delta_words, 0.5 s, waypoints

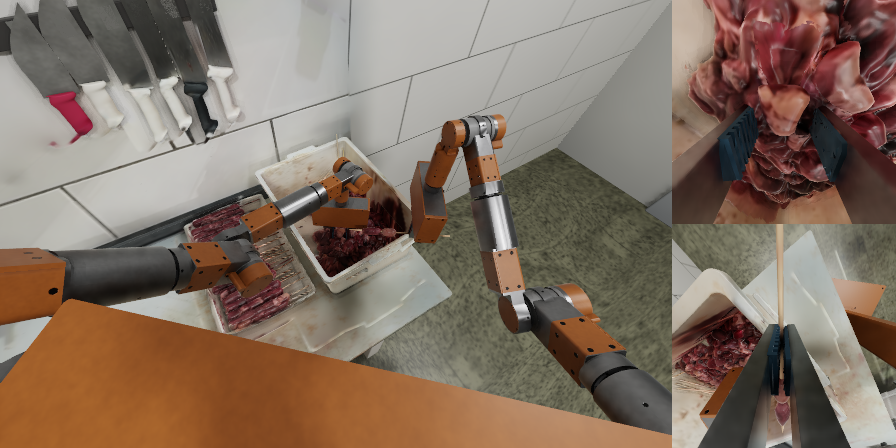R 198 595 405, 0 100 0, -9 0 -100, 2. L 18 765 508, 0 100 0, 100 0 -8, 39. Base. Head 12 54. Camera 810, 1 81 58, 100 -1 0

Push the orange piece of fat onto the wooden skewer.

R left 2 up 1 tipaway 0 close 2 L right 1 tipaway 0 close 14 B500500500 E499500
